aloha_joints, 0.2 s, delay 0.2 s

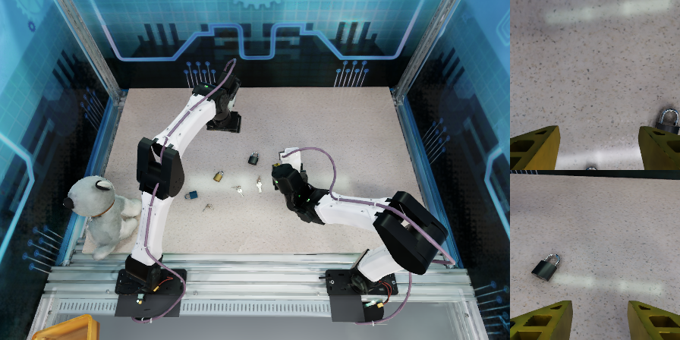R joints 47 85 37 13 36 21, 328 -92 119, 88 9 -46, 11 -99 2, 34. L joints -24 131 125 -66 -5 -17, 477 103 119, 32 -3 -95, -12 -99 -1, 52. Camera -177 -7 949, 51 1 -86, 0 -100 -1
[-0.425, 2.292, 2.189, -1.148, -0.094, -0.305, 0.56, 0.824, 1.481, 0.651, 0.225, 0.636, 0.367, 0.37]

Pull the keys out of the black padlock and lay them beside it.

done
